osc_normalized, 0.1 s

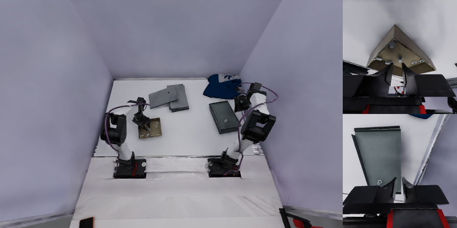R 349 -438 118, 36 10 -93, 18 -98 -4, 18. L 255 215 40, -5 -4 -100, 79 -61 -2, 29. Camera -167 40 969, 50 -1 -87, -1 -100 0

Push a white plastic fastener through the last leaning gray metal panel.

[0.000, 0.000, 0.000, 0.000, 0.000, 0.000, 0.60, 0.001, -0.002, -0.001, 0.000, 0.000, 0.000, 0.34]
